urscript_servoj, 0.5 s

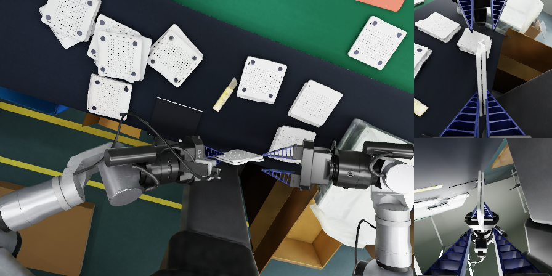R joints -26 -42 37 -72 -124 84 -5, 213 -65 132, -37 87 -32, -91 -27 30, 37. L joints -9 63 -52 -121 93 26 139, 171 40 96, 6 -85 -53, -91 -27 33, 11. Camera 543 210 751, -45 -16 -88, 33 -95 1
servoj([-0.4583, -0.7374, 0.6448, -1.2641, -2.1561, 1.4633, -0.0798]) # right
rq_move(163) # right
servoj([-0.1488, 1.1039, -0.9117, -2.1077, 1.6215, 0.4506, 2.4236]) # left
rq_move(228) # left

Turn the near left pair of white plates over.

servoj([-0.4537, -0.7347, 0.6451, -1.2645, -2.1603, 1.4632, -0.0698]) # right
rq_move(165) # right
servoj([-0.1329, 1.0988, -0.8869, -2.1212, 1.5818, 0.4674, 2.3969]) # left
rq_move(255) # left
